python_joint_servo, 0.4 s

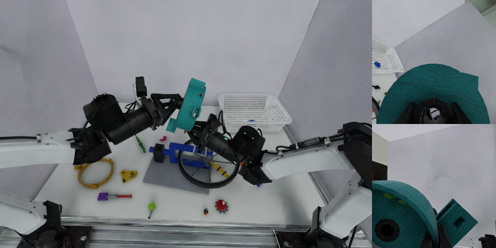R joints 58 94 43 65 -3 100, 241 9 303, 47 85 24, -2 28 -96, 8. L joints -57 73 49 34 -2 -60, 245 42 380, 57 -80 15, -49 -18 85, 35. Camera -174 11 666, 75 0 -66, 2 -100 2
right.servo_j([1.021, 1.641, 0.752, 1.135, -0.045, 1.740])
right.gripper.move(0.008)
left.servo_j([-0.987, 1.279, 0.859, 0.585, -0.036, -1.045])
left.gripper.move(0.035)

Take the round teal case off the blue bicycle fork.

right.servo_j([1.020, 1.636, 0.744, 1.138, -0.045, 1.741])
right.gripper.move(0.021)
left.gripper.move(0.000)
